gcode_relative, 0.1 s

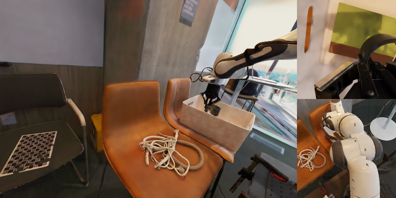R 689 -263 95, -1 -3 -100, -92 -38 2, 9. Camera 393 546 398, 68 -62 -39, -61 -78 16

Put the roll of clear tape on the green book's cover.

G91 G1 X0.4 Y-0.3 Z-9.8 A0.0 B0.0 C0.0 S0.0
